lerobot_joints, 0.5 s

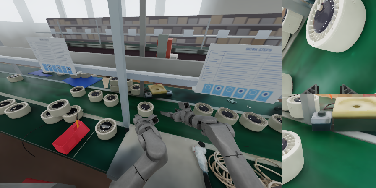R joints -76 -15 3 -114 10 -46 19, 491 -196 94, 82 31 -48, 32 -95 -6, 119. L joints 68 -2 50 -103 83 74 -31, 419 48 91, 83 19 -53, -41 -44 -80, 25. Base. Camera -116 26 643, 84 0 -54, 0 -100 0
{"right_j1.pos": -76.2, "right_j2.pos": -15.2, "right_j3.pos": 2.7, "right_j4.pos": -114.0, "right_j5.pos": 10.1, "right_j6.pos": -46.1, "right_j7.pos": 18.8, "right_grip.pos": 99, "left_j1.pos": 68.4, "left_j2.pos": -2.4, "left_j3.pos": 50.5, "left_j4.pos": -102.6, "left_j5.pos": 83.2, "left_j6.pos": 74.5, "left_j7.pos": -30.7, "left_grip.pos": 21, "forward.pos": 0.0, "left.pos": 0.0, "turn_left.pos": 0.0}

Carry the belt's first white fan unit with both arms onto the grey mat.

{"right_j1.pos": -68.3, "right_j2.pos": -16.2, "right_j3.pos": 0.0, "right_j4.pos": -102.0, "right_j5.pos": 9.6, "right_j6.pos": -41.9, "right_j7.pos": 21.3, "right_grip.pos": 99, "left_j1.pos": 63.3, "left_j2.pos": -6.9, "left_j3.pos": 47.7, "left_j4.pos": -88.5, "left_j5.pos": 89.6, "left_j6.pos": 68.1, "left_j7.pos": -34.4, "left_grip.pos": 21, "forward.pos": -0.1, "left.pos": 0.0, "turn_left.pos": 0.0}
